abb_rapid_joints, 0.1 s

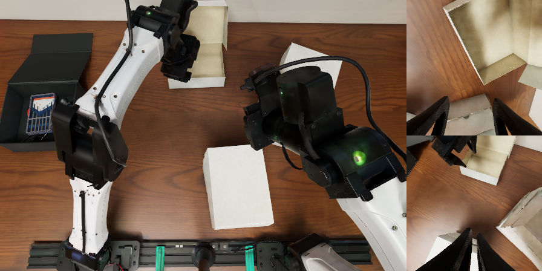R joints 26 69 75 -54 -4 2, 290 -95 294, 56 34 -76, 48 -88 -4, 3. L joints -21 130 125 -64 13 -93, 480 33 155, 25 -31 -92, 89 -31 35, 44. Camera 66 13 790, 33 -3 -94, 1 -100 3
T_ROB_R: MoveAbsJ [26.4,69.2,74.8,-53.9,-3.5,2.0], vmax, fine, tool0;
T_ROB_R: g_MoveTo 3.4;
T_ROB_L: MoveAbsJ [-21.0,130.3,124.6,-64.0,12.6,-92.8], vmax, fine, tool0;
T_ROB_L: g_MoveTo 44.2;

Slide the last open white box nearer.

T_ROB_R: MoveAbsJ [27.2,69.4,73.5,-54.1,-0.5,2.3], vmax, fine, tool0;
T_ROB_R: g_MoveTo 3.3;
T_ROB_L: MoveAbsJ [-16.2,137.9,133.5,-71.3,16.8,-106.9], vmax, fine, tool0;
